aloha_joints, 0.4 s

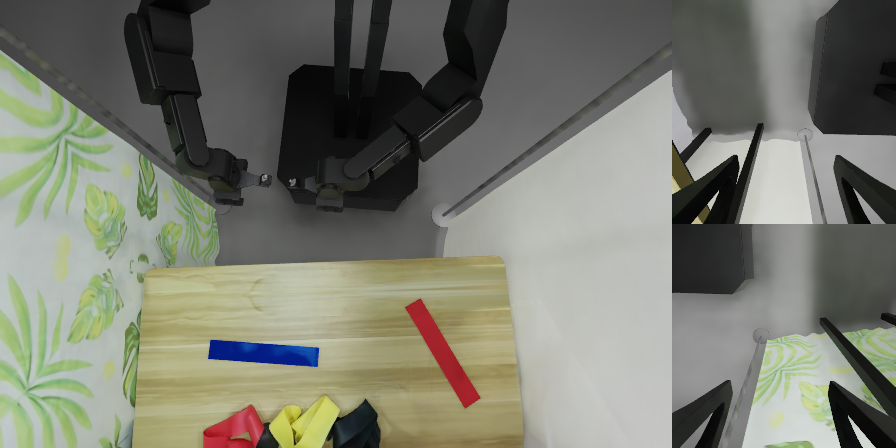R joints -22 37 37 -75 -6 68 51, 460 -293 71, 0 0 -100, 100 2 0, 73. L joints 28 -1 -54 65 16 -41 -79, 456 -42 71, 1 0 -100, -100 -2 -1, 73. Torso joints 0. Base. Camera 717 -7 1028, -19 -2 -98, -8 100 0
[0.483, -0.015, -0.951, 1.139, 0.276, -0.711, -1.386, 0.73, -0.379, 0.640, 0.643, -1.302, -0.101, 1.188, 0.885, 0.73, 0.000, 0.000, 0.000, 0.000]

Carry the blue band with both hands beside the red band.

[0.483, -0.015, -0.951, 1.139, 0.276, -0.711, -1.386, 0.74, -0.379, 0.640, 0.643, -1.303, -0.101, 1.188, 0.885, 0.74, 0.000, 0.020, 0.000, 0.000]
